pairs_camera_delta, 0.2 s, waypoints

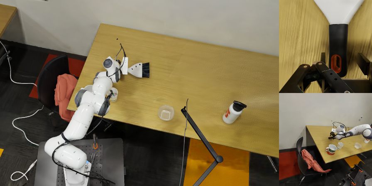R -158 -192 2211, 20 5 98, -3 100 -4, 60. Camera 1928, 0 -45 -89

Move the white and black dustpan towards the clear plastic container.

position x=+5 y=-3 z=+18 rotation rx=-0.5 ry=-1.3 rz=+0.2 grip=+1
